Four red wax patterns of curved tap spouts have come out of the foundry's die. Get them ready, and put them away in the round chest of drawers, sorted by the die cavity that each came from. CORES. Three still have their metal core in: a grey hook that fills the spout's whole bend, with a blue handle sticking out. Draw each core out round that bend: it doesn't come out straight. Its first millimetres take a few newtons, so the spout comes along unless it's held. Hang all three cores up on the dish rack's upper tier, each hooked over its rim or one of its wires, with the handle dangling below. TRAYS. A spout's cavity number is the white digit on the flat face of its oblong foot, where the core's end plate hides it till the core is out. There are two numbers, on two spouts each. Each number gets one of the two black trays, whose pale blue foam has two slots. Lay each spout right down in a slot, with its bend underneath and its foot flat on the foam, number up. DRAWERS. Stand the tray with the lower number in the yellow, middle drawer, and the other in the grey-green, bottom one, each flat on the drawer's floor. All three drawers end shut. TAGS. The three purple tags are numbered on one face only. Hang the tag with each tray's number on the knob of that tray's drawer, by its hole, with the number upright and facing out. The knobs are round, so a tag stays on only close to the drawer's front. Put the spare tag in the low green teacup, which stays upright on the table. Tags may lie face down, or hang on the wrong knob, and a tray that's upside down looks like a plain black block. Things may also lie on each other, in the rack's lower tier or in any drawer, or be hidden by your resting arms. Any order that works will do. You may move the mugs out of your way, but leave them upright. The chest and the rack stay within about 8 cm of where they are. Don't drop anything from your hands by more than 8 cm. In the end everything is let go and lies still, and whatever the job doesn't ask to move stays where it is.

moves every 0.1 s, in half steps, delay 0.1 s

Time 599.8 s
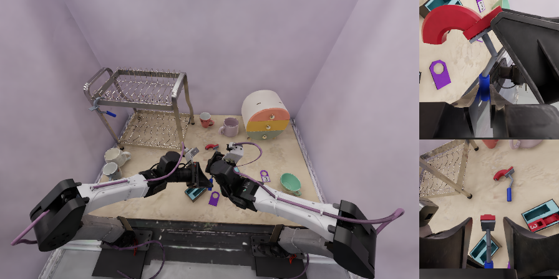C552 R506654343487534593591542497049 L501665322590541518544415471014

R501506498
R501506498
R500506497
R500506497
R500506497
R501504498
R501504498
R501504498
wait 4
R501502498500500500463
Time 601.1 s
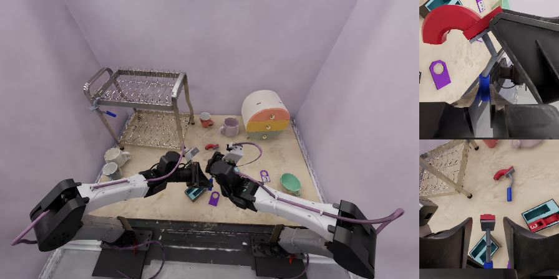C552 R506655343487534593591542498049 L501665322590541518544415471014

R501502498500500500463
R500500500500500500473
R500500500500500500491
R502500501500500500491
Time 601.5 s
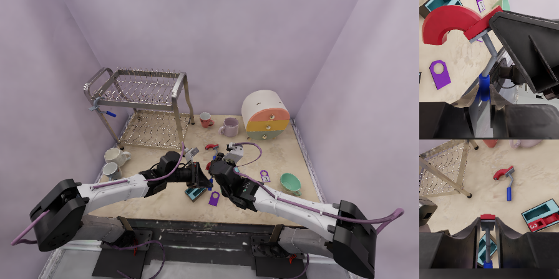C552 R506655343487534593591542498022 L501665322590541518544415471015

R500500500500500500491
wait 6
R500500503494498501490 L497502500506504499490
R499500504490494500490 L496506499513506500490
R498502509480490500490 L492514501524512498490
R499504512473486500490 L490520500536518499490
R496506512464484498490 L487526500547524498490
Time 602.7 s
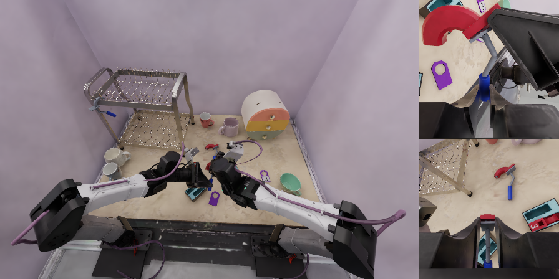C552 R506655344484538591590543498022 L500665322590540519544416468014

R494512511460480497490 L483534500551528498490
R491516508457478498490 L481538498554532498490
R494518505455478496490 L481538498554534498490
R493518502455476496490 L483536500556534499490
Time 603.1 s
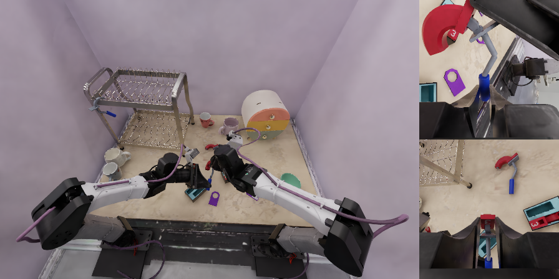C552 R505656348477552582590544498022 L499668323591536519541425447014

R492516501455476496490 L484534501557534498490
R491516498455474496490 L485534504557534498490
R491516496454474498490 L484532505557536498490
R489516494456472499490 L482530507558536499490
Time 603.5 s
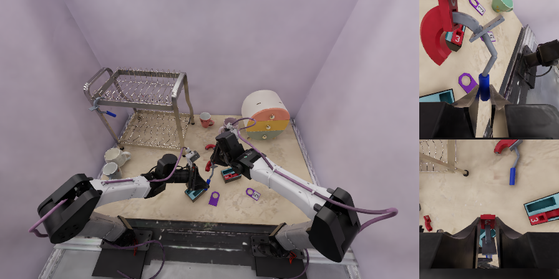C552 R505658351471568568590543496022 L497673325593533515533440427014

R489514492456472499490 L484528508560534497490
R488514489456472499490 L484528508560534497490
R488514486456472499490 L486526509558534496490
R488514486454472501490 L486524512558536496490
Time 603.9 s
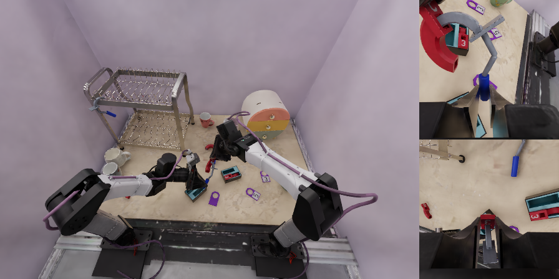C552 R504661353465579550591542497022 L496676328595531510523460411014

R489512484454472501490 L486522512558536496490
R490512483454472501490 L489518514560536497490
R492510481456474502490 L491516516558534496490
R493506482456474502490 L494512518558536496490
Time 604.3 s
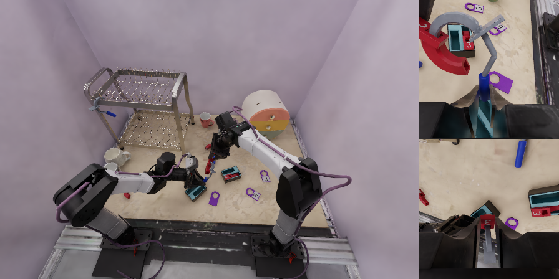C552 R502665354461588525591541498022 L494679331596528504508487401015

R494504481458474503490 L494512521557534498490
R493502480458474503490 L492512521552532497490
R493500472459476504490 L492516517547530500490
R496496469462480504490 L490520510536526502490
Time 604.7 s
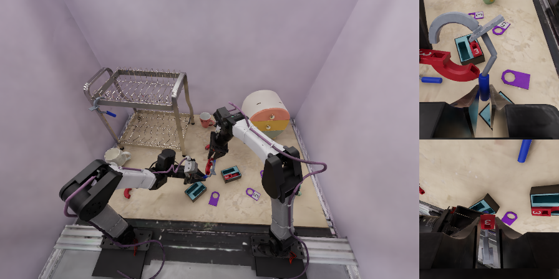C552 R501668356459591509591541499022 L494679336597526500497512401015

R496494465468482503490 L491520506528522503490
R498490463473486502490 L490518500516516502490
R496486465480490503490 L490518497508510503490
R498486469485494504490 L489516494500506503490
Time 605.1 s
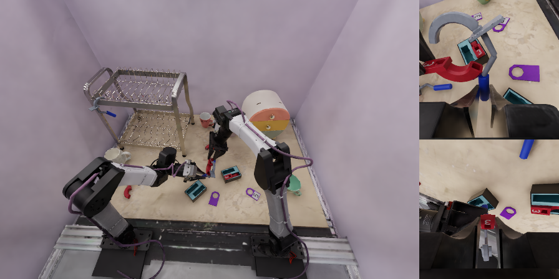C552 R501669356459591497591541500022 L494679337596526495488527404015

R496486475488494503490 L491516496498504503490
R495484476489496504490 L478508496496504502490
R496484479489496504490 L468504496493504502490
R496488482492496504490 L462500494493502502490
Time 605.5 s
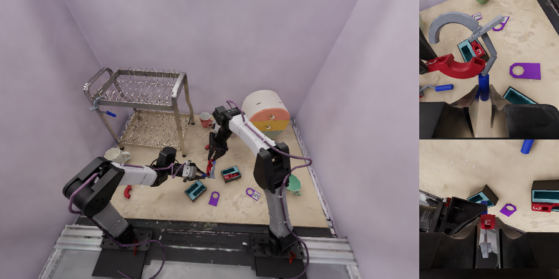C552 R501668354459591493591541500022 L492680338596527495487528405015

R496492489495498504490 L473496490494504501490
R496496495 L478490483497504500490
R496498499 L479492482494506501490
R498500503 L476494482494506501490
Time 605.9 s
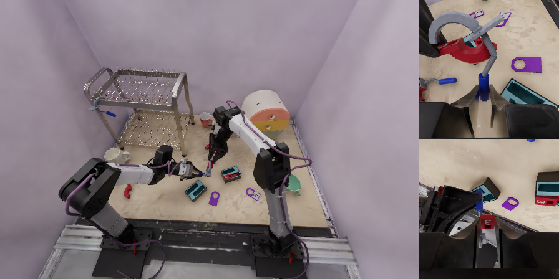C552 R501667352458590489591542499022 L490679339596527496488529405015

R498500506 L474494481493506500490
R498500506 L477492480493506500490
R498500506 L478492479493506500490
R498500506 L484496478493506500490
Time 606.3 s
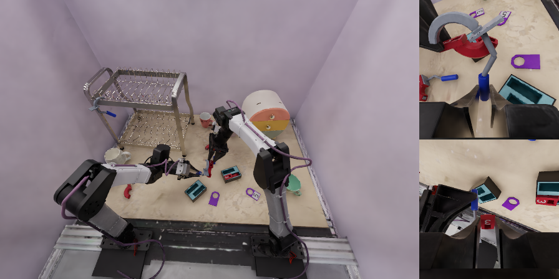C552 R501667352458590489591542499022 L487678339596527496488529405015

R498500506 L488498479493506500490
R498500506 L493502480493506500490
R498500506 L493502480493506500490
R499500504 L494500481493504500490
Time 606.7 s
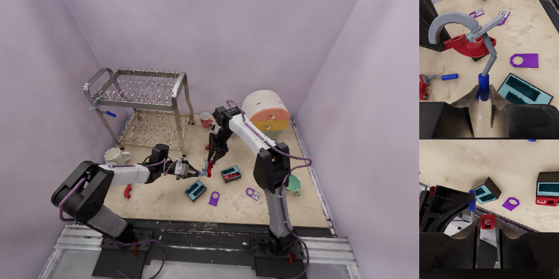C552 R500667352458590489590543499022 L486677339596527496487529405015

L493500482493504500490
L495500484494504501490
L495502486494504501490
L497506490
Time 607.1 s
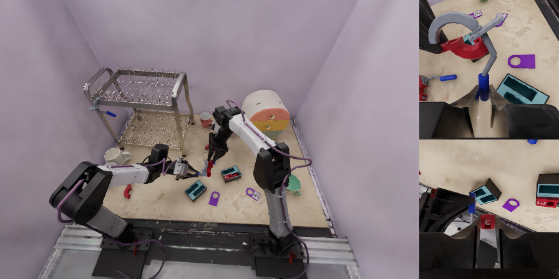C552 R500667353457590490590543499022 L486677338596527494486528405015

L498506493
L498504499
hold
hold
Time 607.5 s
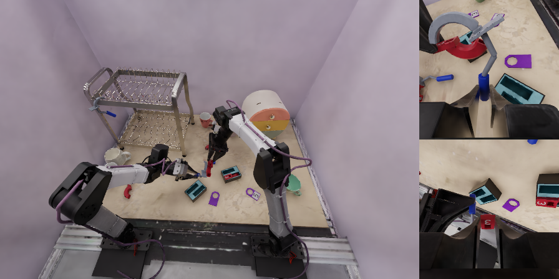C552 R500667353457590490590543499022 L485677337596527492485526405015

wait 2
R513502502498512493490 L486478512498494496490
R526504505494522491490 L472454524494488491490
R528504506493526490490 L469446524494486491490
R536506505491530488490 L466430525491486488490
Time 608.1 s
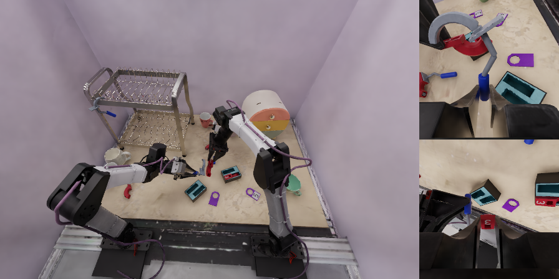C552 R501668353459591491591541496022 L482674339597525496489527404015

R540502503491534488490 L466428522488486489490
R545502504492536487490 L461426526485484486490
R546494502492536487490 L459420532485484486490
R545486504497536488490 L459416532485484486490
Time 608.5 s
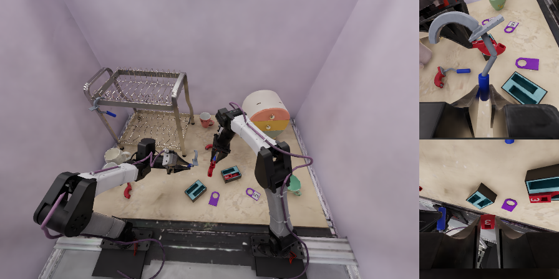C552 R505671354464593491592534481022 L476665344598520504499524403014

R543484502497538488490 L459414532485484486490
R546488499494538488490 L457414530485484486490
R544490501494538488490 L454416528482484487490
R546494502494538488490 L456418529482484487490
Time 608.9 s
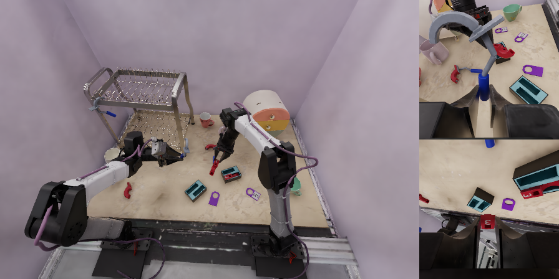C552 R509671355468595493590528466022 L469653349598513512509521403015

R546494499494538488490 L455418526482484487490
R547492498495538486490 L455418524484484488490
R547492498495538486490 L453416522487484488490
R547492498495538486490 L453412522488484489490
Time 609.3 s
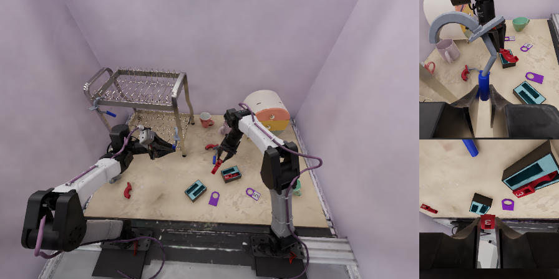C552 R515672355473596495584521450022 L460640354597508521520514403015

R548494496495540486490 L452412521487484488490
R548496496495540486490 L452412521488482489490
R548496496495540486490 L451414526486482489490
R550494497495540486490 L450416530487480488490
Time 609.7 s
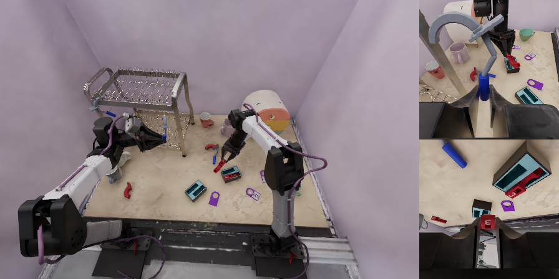C552 R519673356477597495577515438022 L452630357596504528527509404015

R548496496495538486490 L452420534486480489490
R552498494494542485490 L452430544482478487490
R556498492494544485490 L452434557481478486490
R549496492495538486490 L461454556480480487490
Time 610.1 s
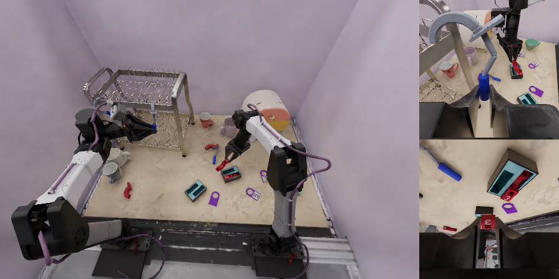C552 R524674356483598496564508424022 L444616361593501537537504407015

R553498490495540484490 L466472562480482487490
R554498491495542484490 L472480561483482490490
R548498489495536486490 L478484553487484490490
R548504489495536486490 L482490554492486494490
